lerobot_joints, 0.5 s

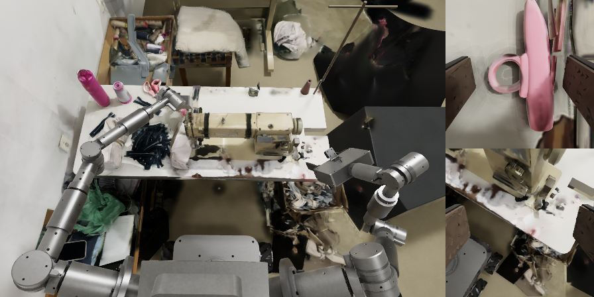R joints 119 -75 -53 -131 60 131 3, 371 -374 309, 46 27 -84, 51 -86 0, 77. L joints 11 89 -12 -30 -83 55 -41, 744 179 24, 31 -5 -95, -4 -100 4, 66. Camera 49 -46 1207, 37 1 -93, 1 -100 -1
{"right_j1.pos": 118.8, "right_j2.pos": -75.2, "right_j3.pos": -53.4, "right_j4.pos": -130.5, "right_j5.pos": 60.4, "right_j6.pos": 130.6, "right_j7.pos": 2.5, "right_grip.pos": 99, "left_j1.pos": 10.6, "left_j2.pos": 89.1, "left_j3.pos": -12.0, "left_j4.pos": -30.3, "left_j5.pos": -83.1, "left_j6.pos": 55.0, "left_j7.pos": -40.7, "left_grip.pos": 84}

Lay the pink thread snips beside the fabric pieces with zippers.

{"right_j1.pos": 118.8, "right_j2.pos": -75.2, "right_j3.pos": -53.4, "right_j4.pos": -130.5, "right_j5.pos": 60.4, "right_j6.pos": 130.6, "right_j7.pos": 2.5, "right_grip.pos": 100, "left_j1.pos": 9.2, "left_j2.pos": 77.3, "left_j3.pos": -12.1, "left_j4.pos": -50.5, "left_j5.pos": -76.6, "left_j6.pos": 57.8, "left_j7.pos": -52.2, "left_grip.pos": 100}
